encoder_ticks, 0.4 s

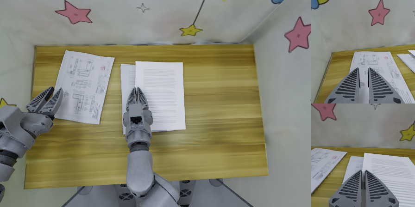R joints -54 11 -33 -86 22 -41 -42, 533 76 49, 84 6 -54, 6 -100 -1, 8. L joints 67 37 -8 -104 -32 51 -11, 531 371 90, 83 -15 -54, -17 -98 0, 25. Base. Camera 394 31 637, 14 -5 -99, -4 -100 5
1429,2174,1670,1067,2299,1581,1570,8,2813,2471,1960,867,1683,2625,1918,25,0,0,2048

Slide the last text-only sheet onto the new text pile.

1452,2195,1617,1142,2309,1626,1565,0,2813,2471,1960,867,1683,2625,1918,26,0,0,2048
